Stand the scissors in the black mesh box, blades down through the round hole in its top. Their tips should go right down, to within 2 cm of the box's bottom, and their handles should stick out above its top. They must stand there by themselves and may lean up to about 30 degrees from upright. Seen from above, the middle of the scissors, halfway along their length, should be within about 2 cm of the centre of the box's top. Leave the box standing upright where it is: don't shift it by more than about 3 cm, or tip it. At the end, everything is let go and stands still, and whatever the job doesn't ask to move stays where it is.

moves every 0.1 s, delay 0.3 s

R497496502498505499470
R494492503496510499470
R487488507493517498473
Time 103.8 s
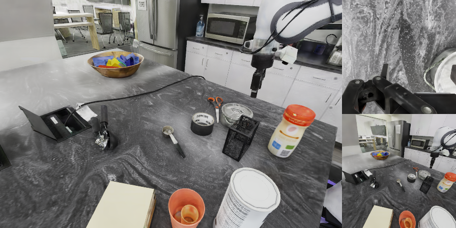C535 R589585408512599496445504417087e658483324

R481485512490521497483
R476486516489524496493
R472489520488525495500
R470493521487526495500
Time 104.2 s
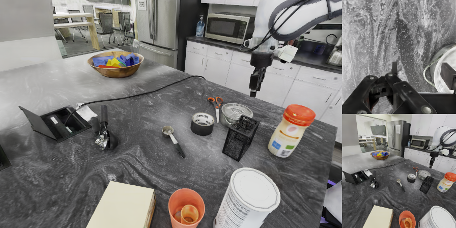C535 R588584408512599493438502422061e656483326

R469495522487526495500
R469497522487526495500
R469497522487526495500
R469498521488526495500
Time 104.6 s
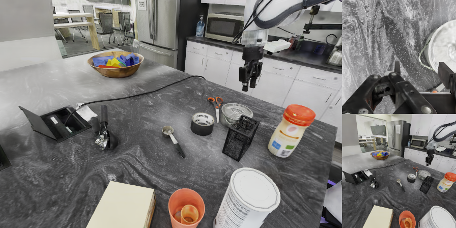C535 R581581412511597480421497439057e646484334

R469499521488526495500
R469501520488525495500
R470502520488525496500
R471505520488525496500
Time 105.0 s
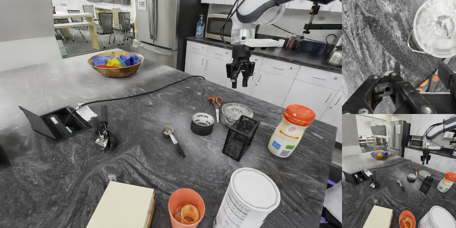C535 R573581417508594467408494461057e635488344

R473506519488524496500
R479504515490518497500
R483504512491516497500
R485503509492514497500
